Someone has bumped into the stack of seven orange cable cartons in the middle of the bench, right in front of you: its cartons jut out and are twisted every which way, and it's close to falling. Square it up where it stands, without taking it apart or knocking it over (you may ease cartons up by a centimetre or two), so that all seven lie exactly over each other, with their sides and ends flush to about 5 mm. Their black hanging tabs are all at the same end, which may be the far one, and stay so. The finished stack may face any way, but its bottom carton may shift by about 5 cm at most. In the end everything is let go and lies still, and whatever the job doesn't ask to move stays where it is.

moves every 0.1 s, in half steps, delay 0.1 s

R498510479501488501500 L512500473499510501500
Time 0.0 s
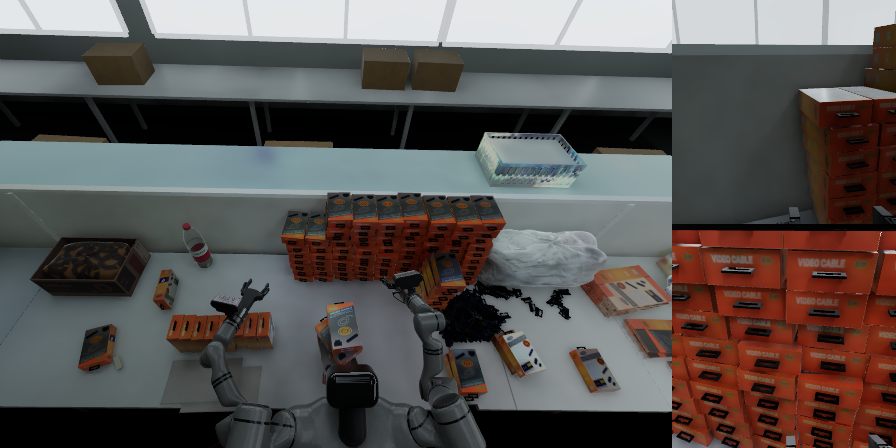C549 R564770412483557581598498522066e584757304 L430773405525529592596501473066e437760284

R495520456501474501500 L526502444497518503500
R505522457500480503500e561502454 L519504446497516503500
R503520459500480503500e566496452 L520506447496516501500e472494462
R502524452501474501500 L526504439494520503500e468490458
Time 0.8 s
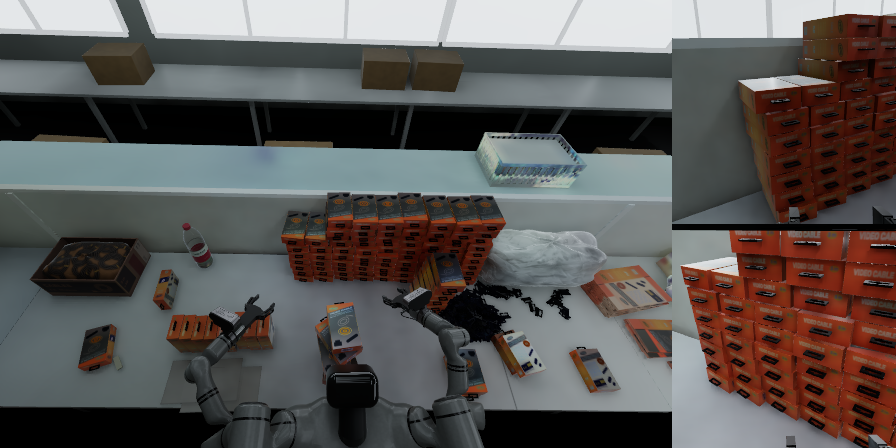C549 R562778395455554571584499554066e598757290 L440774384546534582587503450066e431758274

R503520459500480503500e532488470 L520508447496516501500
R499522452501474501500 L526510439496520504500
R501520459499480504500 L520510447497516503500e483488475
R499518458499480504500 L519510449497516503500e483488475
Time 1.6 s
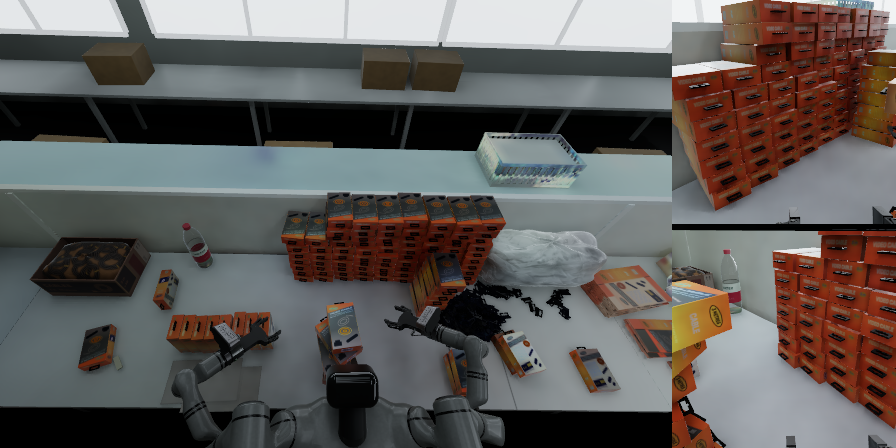C549 R561787377432552553561500579066e607753283 L450779362564540566571503429066e426755265

R501518459499478504500 L519518449497516503500
R498516459499478504500 L517522450497516503500
R495516453503472503500 L523530442496520501500
R496516460500478503500 L517524450496516501500
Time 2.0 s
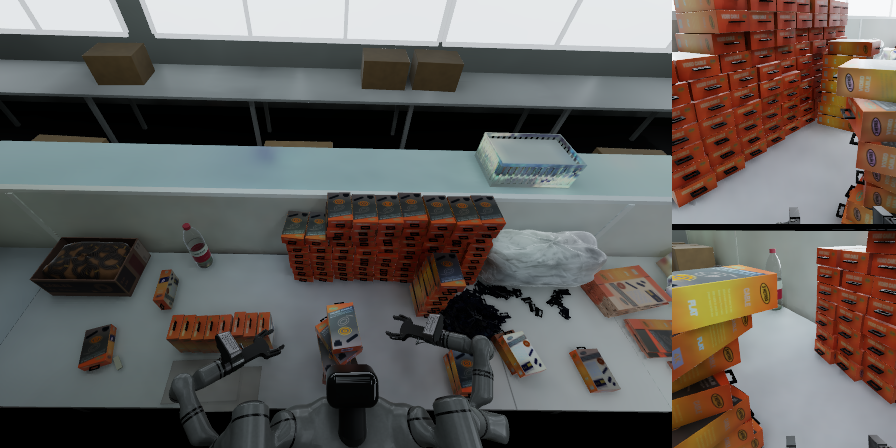C549 R560791367423550539545500589066e609752285 L455784350572542555560503420066e425754263

R495516462500478503500 L513528454496516501500
R495518456501476501500 L516536454496518501500
R496516460500478503500 L515534459494516503500
R498506479500488503500 L508518477496508501500
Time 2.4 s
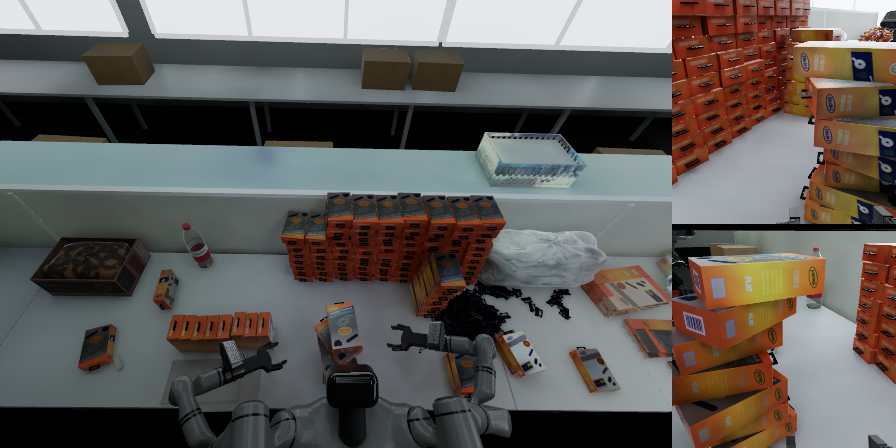C549 R560795359416548526530500595066e610750288 L458790341577545545550501413066e425753262

R498504484499492501500 L504518484497506500500
R497506480500488500500 L504524482499508501500
R498508479500488500500 L504522484499508501500
R498506484501490501500 L503518489499508501500
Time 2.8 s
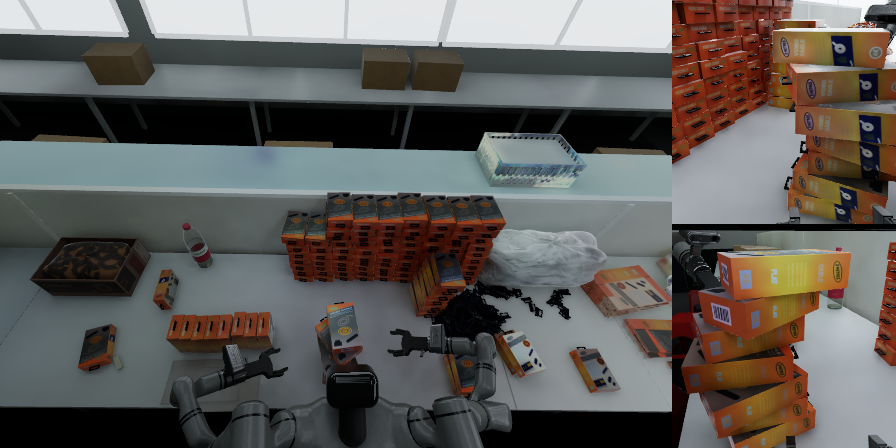C549 R559797355415548520523501597066e611749290 L459794338579546541546501411066e424753262

R498504487501492501500 L504514490499506501500
R498502490 L503512491499504501500
R498504490500494500500 L503512491497504500500
R500504489500494500500 L503512491497506500500
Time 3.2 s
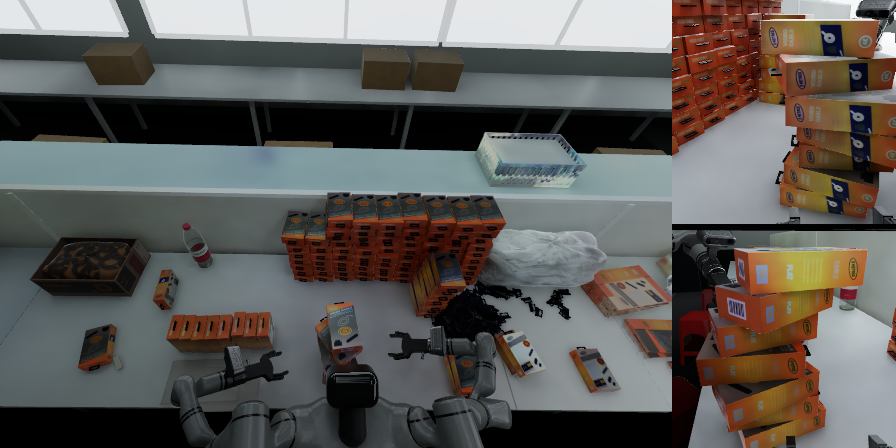C549 R559798352413547516518500598066e611749291 L460797336580547537542500409066e424753263

R501504490500494500500 L503512491
R501502493 L501508493
L500504497
hold
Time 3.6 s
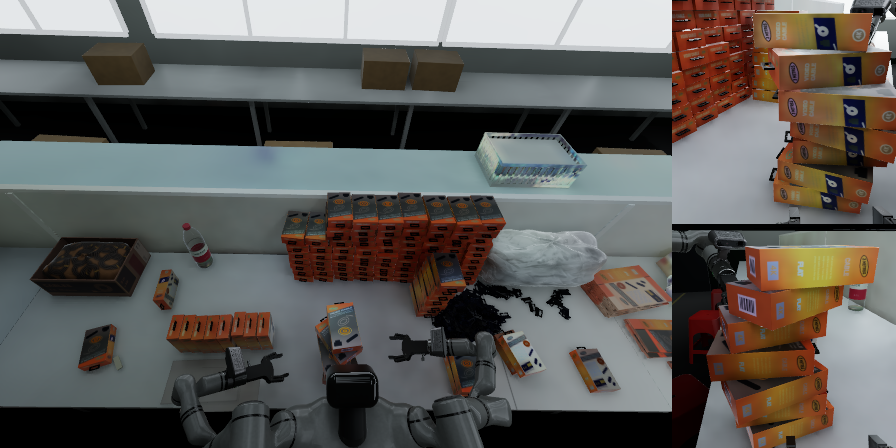C549 R559798351413547514516500599066e611748292 L460798335581547536541500409066e423753264

hold
hold
R475518506500496497500 L521518507500508500500
R451534511499492496500 L544534515500516503500
R451530511500492497500 L543528519500514503500
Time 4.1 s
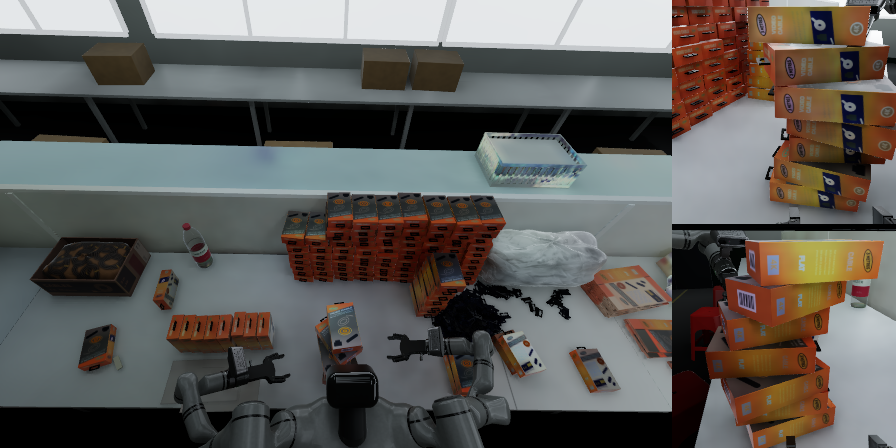C549 R554802352414549512514501599066e610749294 L464802336582548531535500406066e424754267

R455530512501494496500 L540532519500512500500
R449536512500494494500 L544544518500514500500
R452532509499494496500 L544540518500514500500
R454534511499492496500 L543532519500512500500
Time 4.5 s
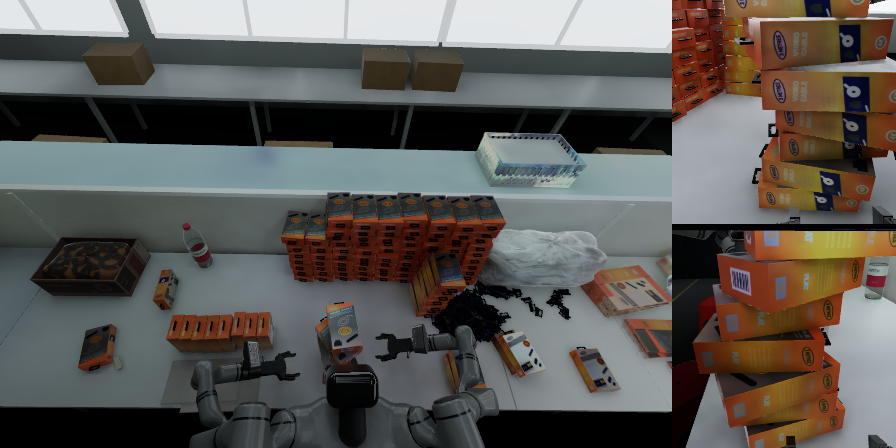C549 R545808355415552508509500600066e604751299 L472810339585548523526500403066e426756276

R449544512500492494500 L544532520500514503500
R449542512501494496500 L543530519500514503500
R449542509500494497500 L544534520500514500500
R448546511499492496500 L546542519500514500500
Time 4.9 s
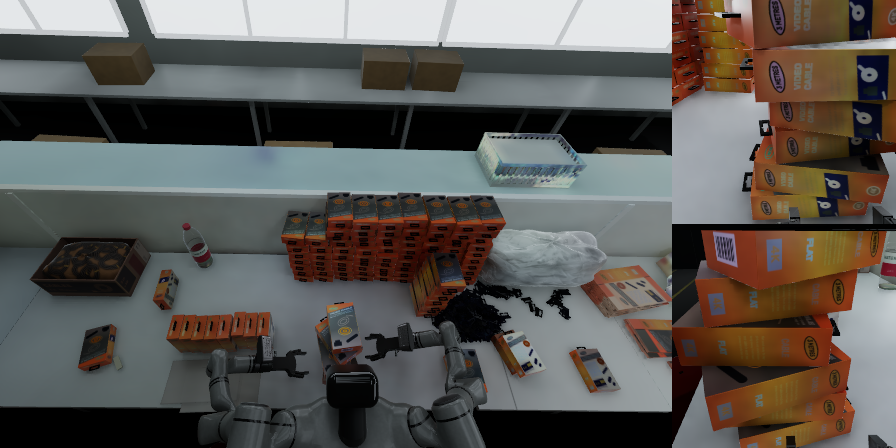C549 R536817357417555504504500600066e598752306 L481817342586549514517500401066e428756287

R448542511500492494500 L546538519500514503500
R442532514500492494500 L550530520500516503500
R438528513500490494500 L554526524500518503500
R452518509500492494500 L541516520500512503500
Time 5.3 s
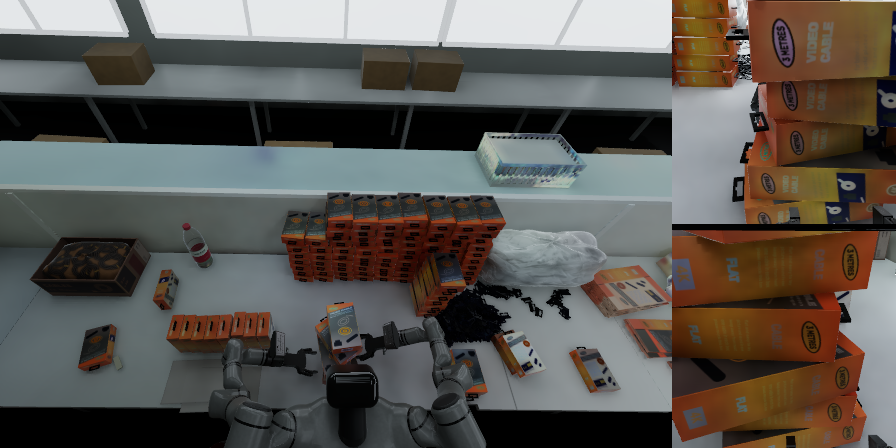C549 R525825360419559498498500600066e590751313 L491825346586551504505499400066e432754299

R465504502500496500500 L531500511501506499500
R469496498 L528496499
R467482496499500507500 L530484498498502493500
R462470497500500511500 L530476498500502489500e507504498
